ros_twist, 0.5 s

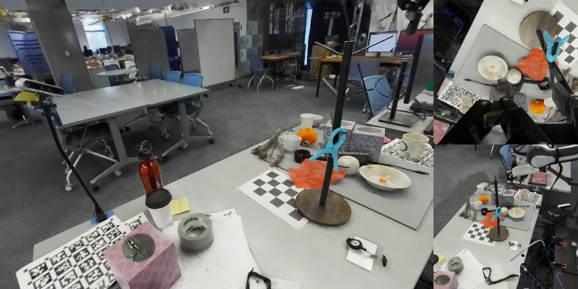R 525 -86 534, 12 -28 -95, 87 49 -3, 50. Camera 445 470 541, 71 -56 -44, -64 -76 -7

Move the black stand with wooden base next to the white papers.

twist: {linear: {x: 0.208, y: -0.045, z: 0.044}, angular: {x: -0.02, y: -0.08, z: -0.26}}
gripper: {position: 0.049}
